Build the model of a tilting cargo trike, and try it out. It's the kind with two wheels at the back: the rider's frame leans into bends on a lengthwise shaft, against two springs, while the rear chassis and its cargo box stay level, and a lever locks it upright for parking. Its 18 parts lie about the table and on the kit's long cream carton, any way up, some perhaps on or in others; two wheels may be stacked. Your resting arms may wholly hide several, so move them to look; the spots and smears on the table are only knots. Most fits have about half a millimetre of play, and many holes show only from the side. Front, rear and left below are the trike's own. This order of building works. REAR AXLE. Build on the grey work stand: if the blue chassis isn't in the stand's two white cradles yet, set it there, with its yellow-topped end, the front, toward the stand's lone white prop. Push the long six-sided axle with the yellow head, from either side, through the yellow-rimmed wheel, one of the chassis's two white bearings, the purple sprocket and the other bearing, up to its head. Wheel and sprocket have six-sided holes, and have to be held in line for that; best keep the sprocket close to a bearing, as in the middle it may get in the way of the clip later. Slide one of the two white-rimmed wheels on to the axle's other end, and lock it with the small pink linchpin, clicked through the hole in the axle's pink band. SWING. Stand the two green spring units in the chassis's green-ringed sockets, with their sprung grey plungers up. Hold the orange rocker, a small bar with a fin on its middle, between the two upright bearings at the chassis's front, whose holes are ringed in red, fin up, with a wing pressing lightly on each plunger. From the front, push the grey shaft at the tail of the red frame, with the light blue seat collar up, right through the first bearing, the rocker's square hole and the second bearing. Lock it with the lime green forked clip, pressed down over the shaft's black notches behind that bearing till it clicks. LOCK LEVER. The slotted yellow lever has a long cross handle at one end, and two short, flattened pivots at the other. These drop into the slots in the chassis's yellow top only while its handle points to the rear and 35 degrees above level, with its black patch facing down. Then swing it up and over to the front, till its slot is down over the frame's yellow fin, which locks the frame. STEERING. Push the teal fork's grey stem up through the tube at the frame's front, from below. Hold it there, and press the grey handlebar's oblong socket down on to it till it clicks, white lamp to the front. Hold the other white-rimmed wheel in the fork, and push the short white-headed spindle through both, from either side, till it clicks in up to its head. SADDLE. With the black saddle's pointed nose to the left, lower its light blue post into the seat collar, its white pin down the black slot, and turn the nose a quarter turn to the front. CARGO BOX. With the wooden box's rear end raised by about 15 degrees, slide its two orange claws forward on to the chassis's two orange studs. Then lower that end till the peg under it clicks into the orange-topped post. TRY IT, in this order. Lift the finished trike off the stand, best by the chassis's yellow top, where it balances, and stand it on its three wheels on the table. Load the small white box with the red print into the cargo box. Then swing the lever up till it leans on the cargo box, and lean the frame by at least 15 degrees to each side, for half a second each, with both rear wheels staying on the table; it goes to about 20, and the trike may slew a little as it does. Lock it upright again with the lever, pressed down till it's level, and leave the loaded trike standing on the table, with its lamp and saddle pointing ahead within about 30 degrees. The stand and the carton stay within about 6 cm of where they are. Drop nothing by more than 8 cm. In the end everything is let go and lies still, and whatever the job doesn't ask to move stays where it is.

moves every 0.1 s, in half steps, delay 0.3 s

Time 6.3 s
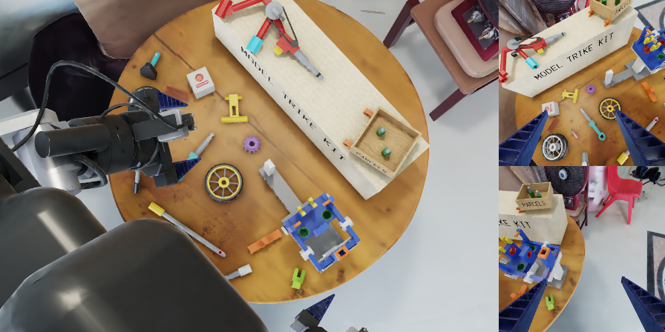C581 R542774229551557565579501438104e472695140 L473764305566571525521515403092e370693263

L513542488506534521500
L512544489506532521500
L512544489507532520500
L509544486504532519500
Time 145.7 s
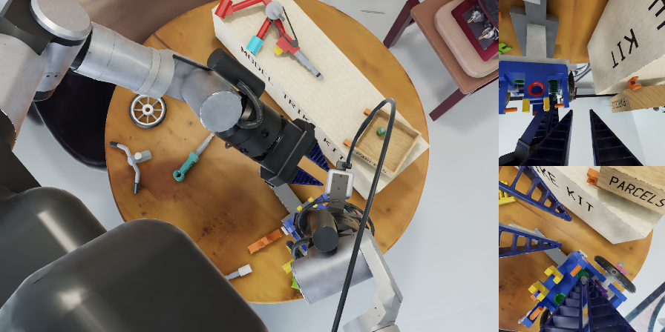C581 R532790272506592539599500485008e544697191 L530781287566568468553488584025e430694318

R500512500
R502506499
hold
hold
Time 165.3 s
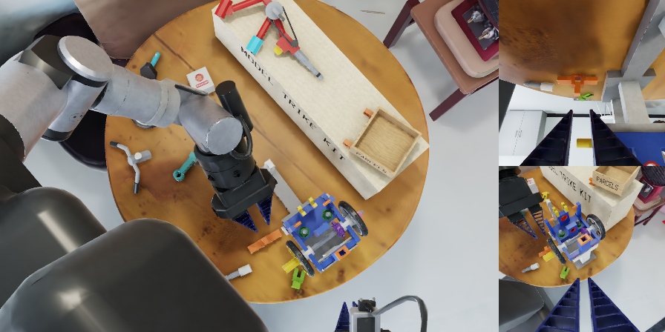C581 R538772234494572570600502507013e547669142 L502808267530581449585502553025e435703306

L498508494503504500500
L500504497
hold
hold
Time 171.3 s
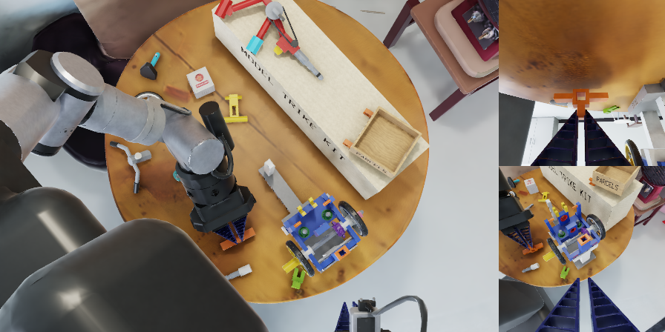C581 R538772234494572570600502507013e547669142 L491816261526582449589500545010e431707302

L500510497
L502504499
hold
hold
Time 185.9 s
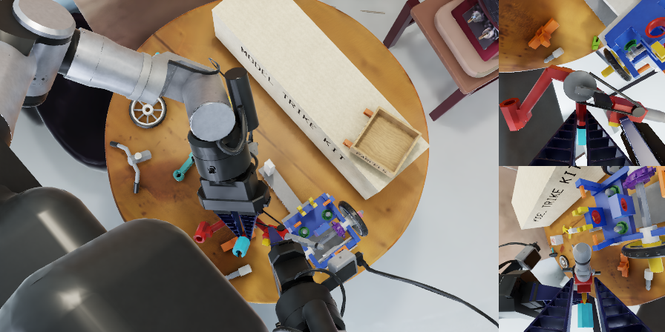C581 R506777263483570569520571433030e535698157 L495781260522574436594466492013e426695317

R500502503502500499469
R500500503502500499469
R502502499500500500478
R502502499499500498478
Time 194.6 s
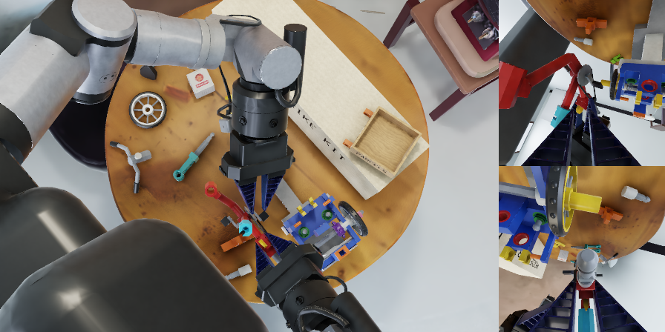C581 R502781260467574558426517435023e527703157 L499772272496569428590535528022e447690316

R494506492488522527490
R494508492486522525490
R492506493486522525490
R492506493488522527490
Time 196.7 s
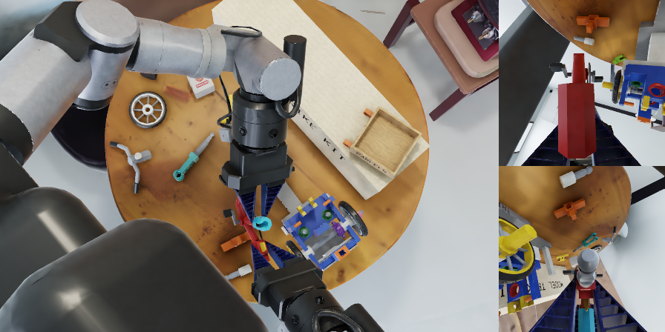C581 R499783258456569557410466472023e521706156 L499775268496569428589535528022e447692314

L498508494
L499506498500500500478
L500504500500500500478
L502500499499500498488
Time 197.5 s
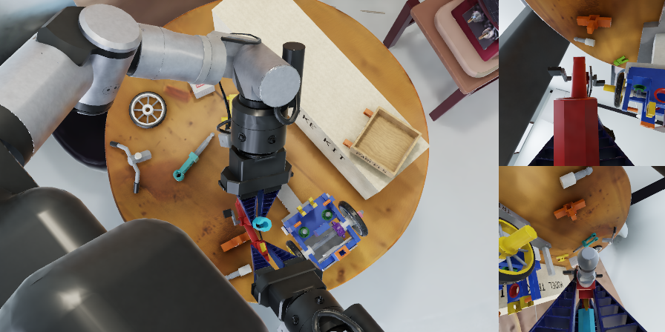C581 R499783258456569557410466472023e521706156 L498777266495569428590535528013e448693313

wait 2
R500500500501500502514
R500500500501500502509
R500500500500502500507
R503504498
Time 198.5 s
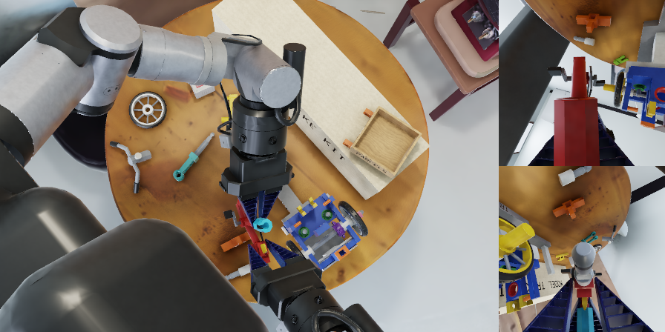C581 R499783258456569558410466472032e521705155 L499777266495569428590535528013e448693313

R521470474
R505488494
hold
hold
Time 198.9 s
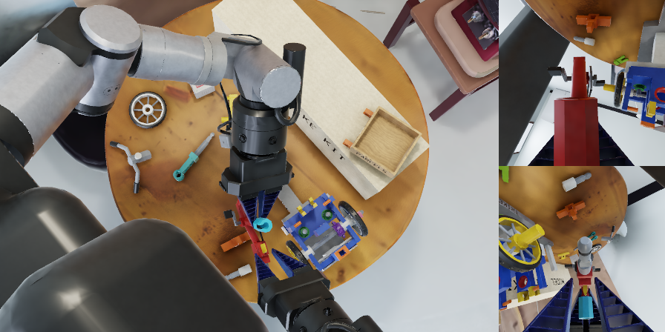C581 R503778253456569558410466473032e523703152 L499777266495569428590535528013e447693313

hold
L481506512502494493490
L464512525506486488490
L450516537508482484490
L454514539508482481490
L464512535508486484490
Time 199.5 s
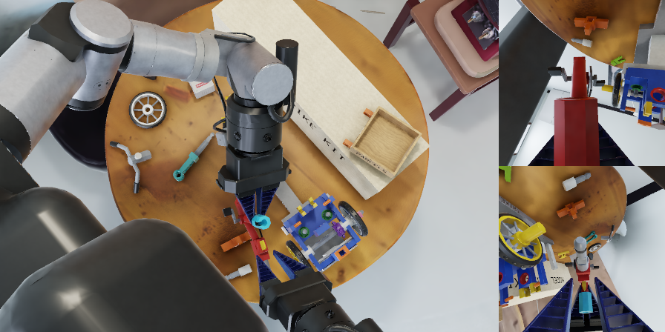C581 R503778253456569558410466473032e523702151 L497778269500571429590531532013e443692315

R494514502498496494500 L487510542506488488490
R490528503497494490500 L506510558506488488490
R485532506498492487500 L510514573508484487490
R486542505497492482491 L513512570506486488490
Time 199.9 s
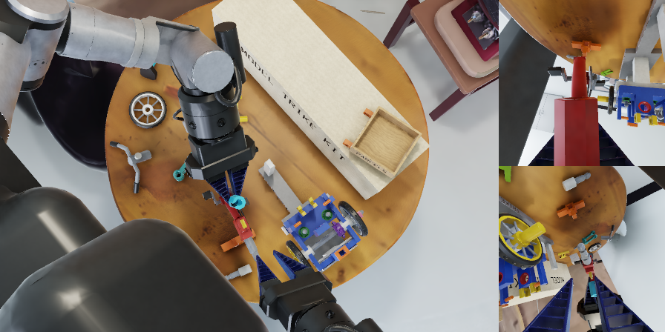C581 R503779253457570557410467472032e523703152 L489781278518574435588518544013e424691320

R483548508494490479491 L520512570506488491490
R478554507494488479495 L527510570506488491490
R485530506497492490500 L517506540504492495490
R485538504496492485500 L525506536504492495490
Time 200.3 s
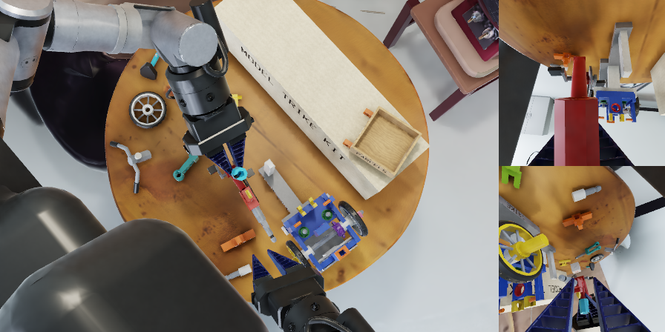C581 R500788254463577552408478468024e521705155 L491783293530575441585508553013e421691320

R485552506495490476500 L536508541504492492490
R475548506494490482500 L537506545504492492490
R482542506495492486500 L518504524502494496490
R488536507497494490500 L508500507e501508492
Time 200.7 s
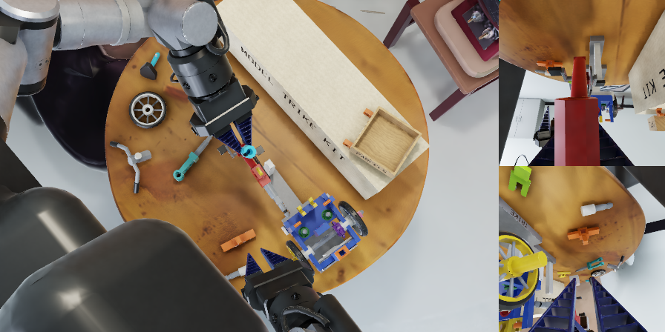C581 R497796255471583547408490462023e517709159 L497785302537575445582502557013e424692319

R489528508497496492500 L502500499
R494524505498496494500 L504500495
R494518505499496496500 L501500494
R494516502499496496500e482506509 L501500494
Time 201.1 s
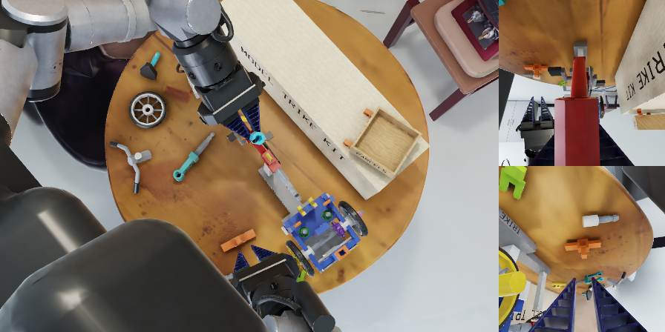C581 R494804256476587544409496458023e512712164 L499785306540575447580500560013e427694318

R494512505499498496500e482506509
R497512502499500496500
R496512501
R494512502499498498500
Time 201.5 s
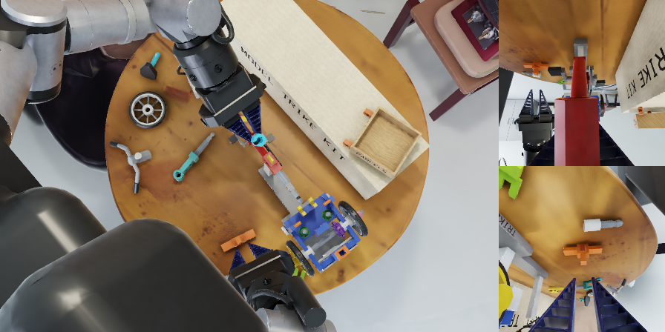C581 R493807257477588543410498456023e510713166 L499785305540575446580500560013e426694318

R496512501498496497500
R497506502
R497502502
hold
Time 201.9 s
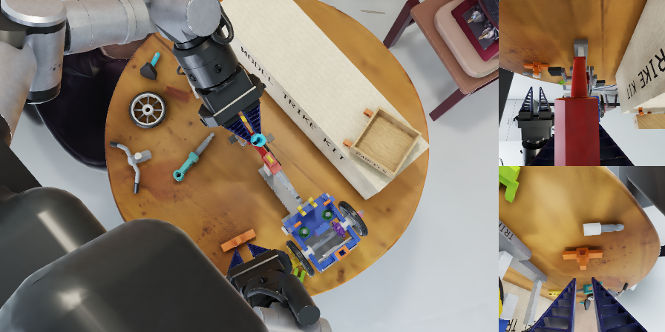C581 R493809257479588542410499456023e509713167 L499785305540575447580500560013e426694318

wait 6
R496514508502500499494
R494526512502500499494
R493528510
R494524509
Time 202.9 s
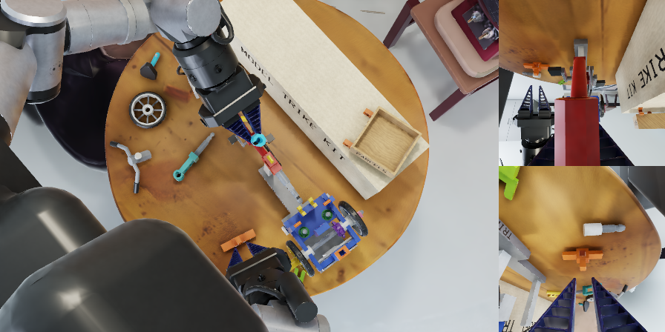C581 R492810258479588542411500455021e508714169 L499785305540575447580500560013e426694318

R494518509
R498510507
R499508506
R498508507
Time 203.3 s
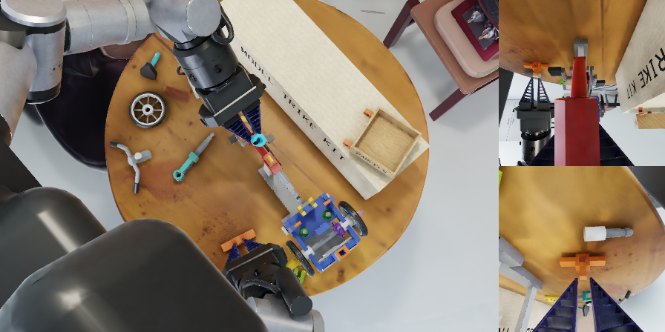C581 R491815260479588542411501455018e507715173 L499785305540575447580500560013e426694318

R496510505
R496510505e513500510
R498506504e515498506
R501504502
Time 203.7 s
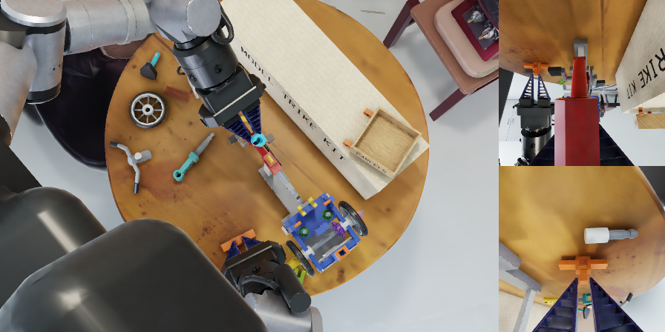C581 R491817261479588542411501455018e508715176 L499785305540575447580500560013e426694318

R501506502
R501504502500502500482
R498500501501502502482
R498498501501502502491
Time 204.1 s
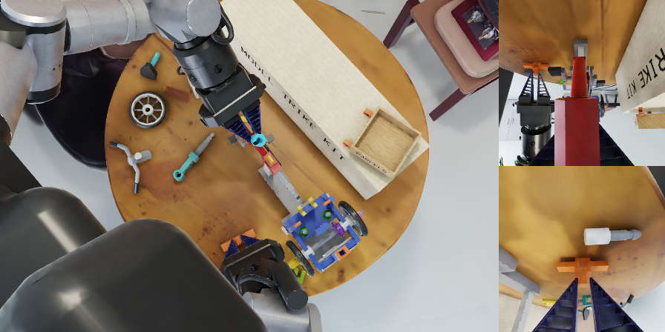C581 R490818262479589542411501455018e509715177 L499785305540575447580500560013e426694318

R502500499500500500491
R500502497500500500491
hold
hold
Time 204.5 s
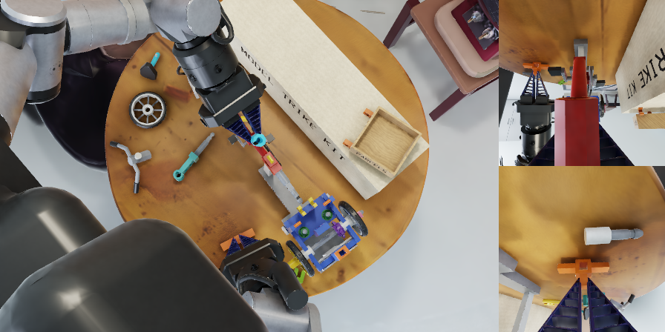C581 R490818262479588542411501455010e509715178 L499785305540575447580500560013e426694318

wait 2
R500472500
R502446499
R508412507
R512394509
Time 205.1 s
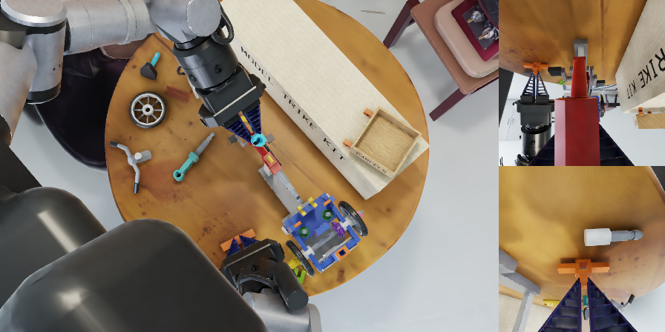C581 R490817261479589542411500455010e509715175 L499785305540575447580500560013e426694318

R515386514503498500491
R517386512
R527390512502496499491
R535392514504494499491e524492495
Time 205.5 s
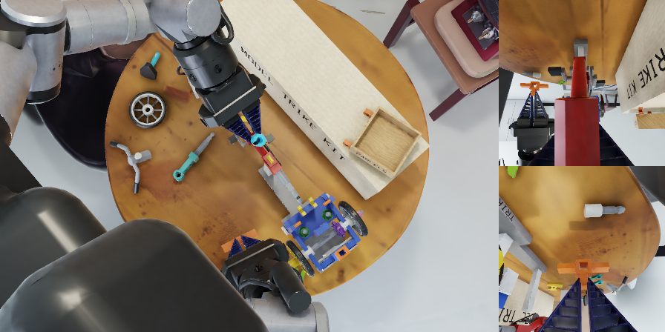C581 R492798262479589541411500454010e511713168 L499785305540575447580500560013e426694318

R552420519504494499491e531492504
R562448519502494499491
R566462515500494497491
R569478518502492499491
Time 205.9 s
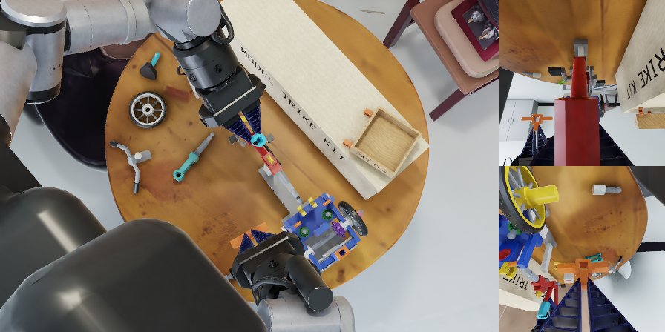C581 R498778263476588541413499451010e518711166 L499785305540575447580500560013e426694318

R570494517502492499491
R571500514500496497491
R550498510499498498491
R539506508500496500491
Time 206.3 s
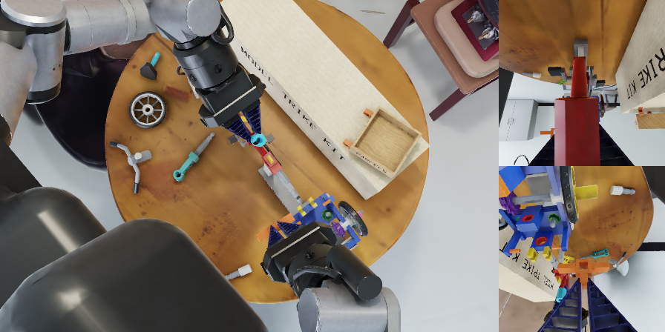C581 R511773266474588540416500445010e526708169 L499785305540575447580500560013e426694318

R532512509
R532512506499498498491
R523508508
R519506506e500502510
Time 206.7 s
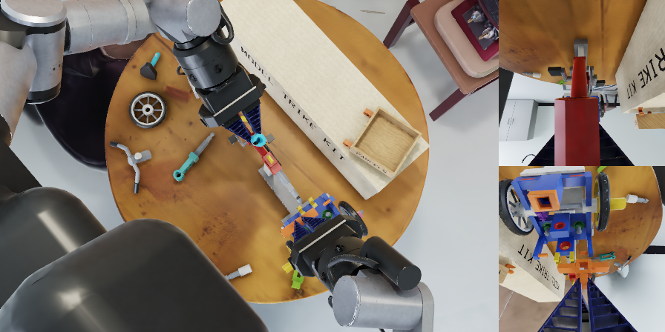C581 R519775268473588539418500443010e531706173 L499785305540575447580500560013e426694318

R515504506501498502491
R511504504
R514504505
R511502504
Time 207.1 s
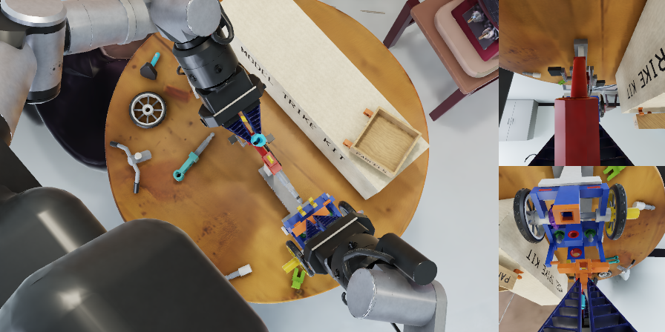C581 R523776268472588538419500441010e533706175 L499785305540575447580500560013e426694318

R512502506502498499491
R509502506
R506500505
R501498504
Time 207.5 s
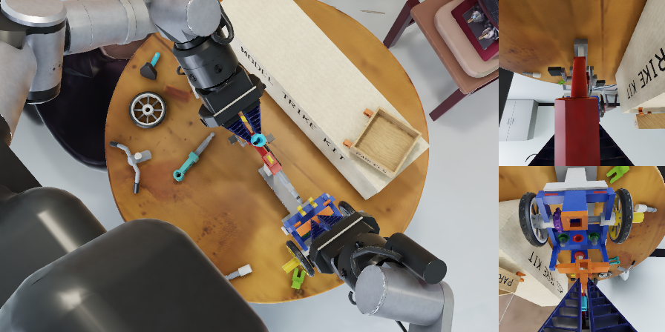C581 R525778269472588538420500441010e533706176 L499785305540575447580500560013e426694318

R501496504
R501496504
R501496504
R500498503
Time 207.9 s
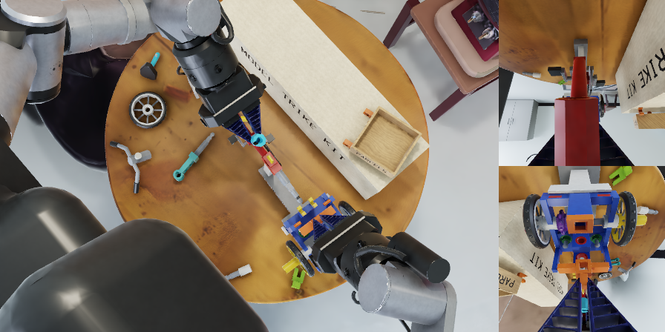C581 R526778269472588538420500440010e533705176 L499785305540575447580500560013e426694318

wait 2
R498508501
R500516500
R500524497
R500524497
R498524497
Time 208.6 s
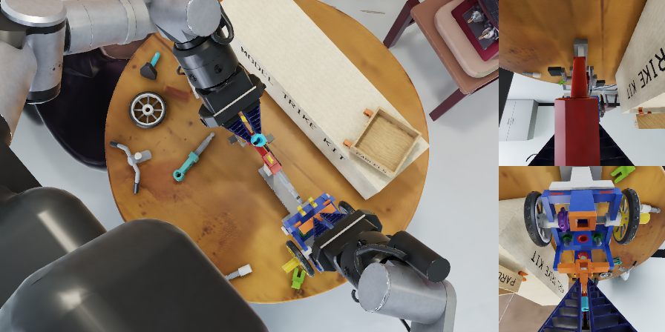C581 R526778270472588539420501441010e533706177 L499785305540575447580500560013e426694318

R500522497
R500516497
R499512496
R499512496
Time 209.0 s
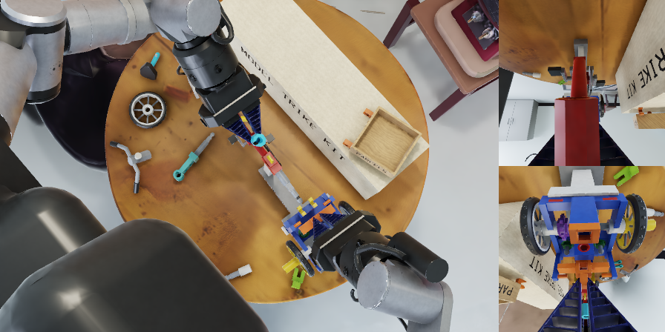C581 R526783270472588539420501441010e532706178 L499785305540575447580500560013e426694318

R499512496
R499514496
R499514496
R499512496
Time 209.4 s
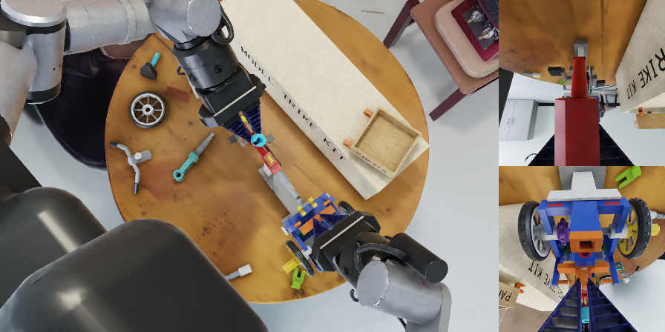C581 R526785269473588539419501441010e532707178 L499785305540575447580500560013e426694318

R499506496
R498504497
R498502497
R498502497
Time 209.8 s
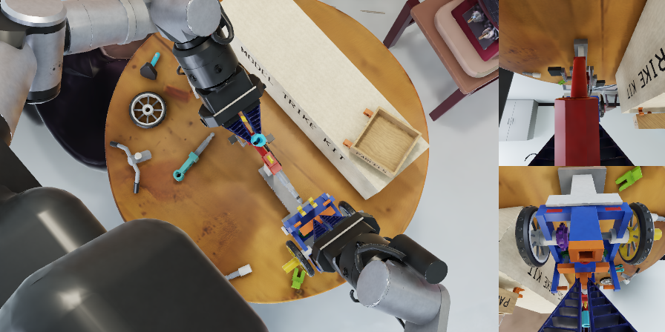C581 R527786269472588539419501441010e531707179 L499785305540575447580500560013e426694318

R498502497
R500502497
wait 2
R500502497497500500491 L505500494
R502504496 L512500486
R500504497 L514502479
L518502474
L518500474
L520498473
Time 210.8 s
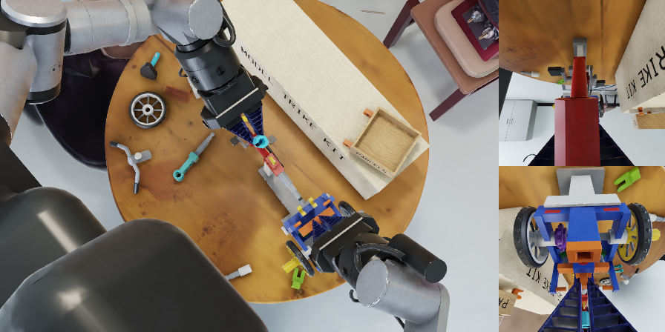C581 R526786269472588538420500441010e532707179 L501785303540575447580500560013e426694318

L518498477
L514498479
L512500483
L512500483
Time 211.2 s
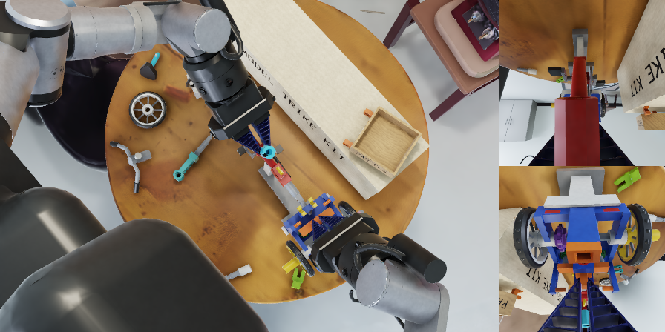C581 R526786269472588538420500441010e532707179 L504785299540575447580500560013e427695317

R500500500500500500514 L514500482
R500500500500500500510 L516498478
R500500500500500500507 L520496473
L512498483
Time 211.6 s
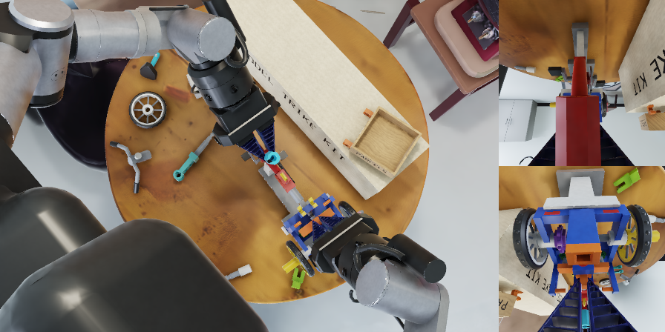C581 R526787269472588538420500441011e531707179 L505786297539576448580500560013e428695317

R505486494 L510500487
R509474488 L509500486
R512464489 L509498488
R511464492 L507498490
